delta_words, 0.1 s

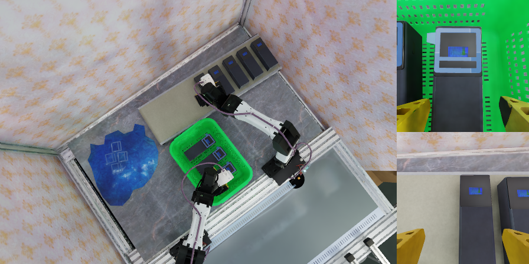R 39 1273 360, -34 78 53, 84 0 54, 77. L 105 1360 -44, 45 84 30, 58 -2 -82, 70. Camera 1424, 0 99 13, 100 0 0

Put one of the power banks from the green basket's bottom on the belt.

R open 1 L right 2 down 6 away 5 tipaway 1 open 1
